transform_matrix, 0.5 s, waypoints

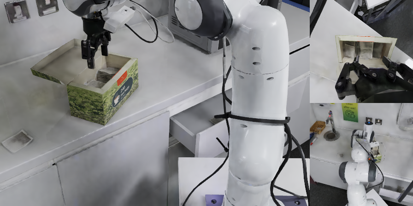R 414 427 164, 0 0 -100, -94 34 0, 87. Camera -651 217 784, 81 2 -59, 3 -100 0
matrix: -0.338 -0.941 0.000 0.414 -0.941 0.338 -0.002 0.427 0.002 -0.001 -1.000 0.164; gripper: 0.087

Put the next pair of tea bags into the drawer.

matrix: -0.336 -0.940 -0.064 0.417 -0.942 0.335 0.026 0.422 -0.003 0.069 -0.998 0.054
